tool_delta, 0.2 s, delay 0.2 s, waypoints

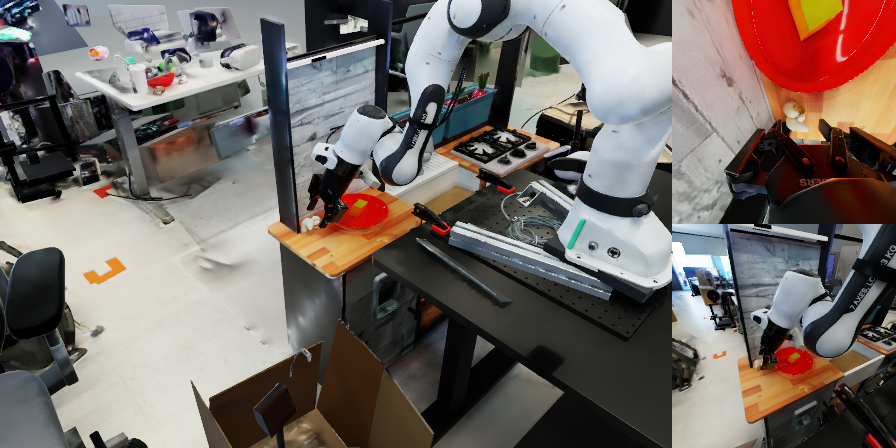R -56 784 1177, -41 91 5, 51 28 -82, 67. Camera 832, 0 57 82, 100 0 0

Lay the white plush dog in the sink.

R499496521501499503499
